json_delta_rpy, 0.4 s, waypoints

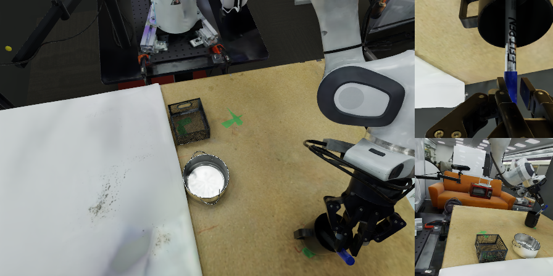R 819 201 168, 60 -30 -74, 45 89 0, 24. Camera 820 -67 701, -46 10 -88, 21 98 0

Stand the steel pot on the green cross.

{"arm": {"position": {"x": -10.1, "y": 5.4, "z": 12.4}, "rotation": {"roll": 0.0, "pitch": -0.1, "yaw": 0.0}, "grip": 0.45}}
